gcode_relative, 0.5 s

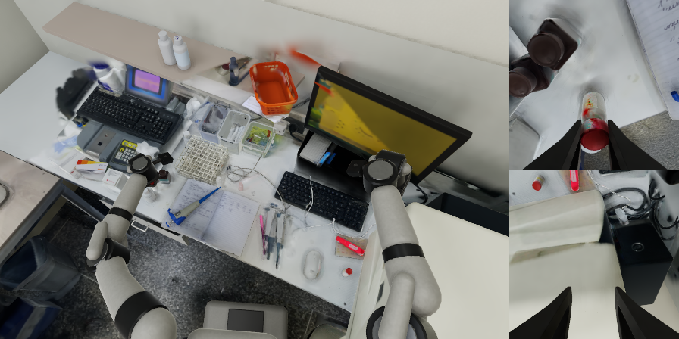R 409 -383 406, -10 -33 -94, 88 -46 6, 36. L 534 388 108, 0 0 -100, -72 -70 0, 21. Camera 68 -35 1128, 48 3 -88, 8 -100 1

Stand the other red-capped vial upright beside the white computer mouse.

T1 G91 G1 X0.0 Y0.0 Z0.0 A0.0 B0.0 C0.0 S36.4
T2 G91 G1 X-17.3 Y-51.8 Z55.8 A-0.4 B0.3 C-12.3 S0.0
